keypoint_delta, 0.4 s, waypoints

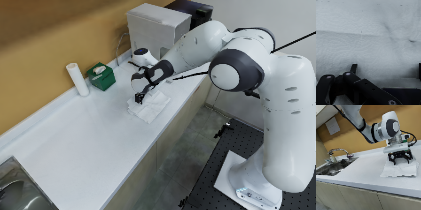R -77 731 635, 0 100 3, -57 2 -82, 84. Camera 738, 0 78 63, 100 0 0

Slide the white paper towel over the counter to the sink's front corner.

R473501431497502490502498497
